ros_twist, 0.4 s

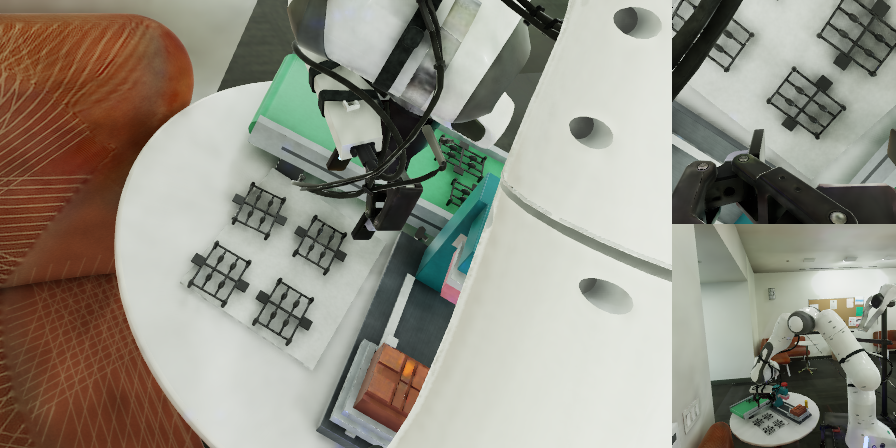R 503 -283 71, -2 -1 -100, 100 -3 -2, 88. Camera 0 197 702, 52 -50 -69, -30 -86 40

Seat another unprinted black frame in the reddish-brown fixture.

twist: {linear: {x: -0.102, y: 0.092, z: -0.046}, angular: {x: -0.01, y: 0.01, z: -0.74}}
gripper: {position: 0.088}
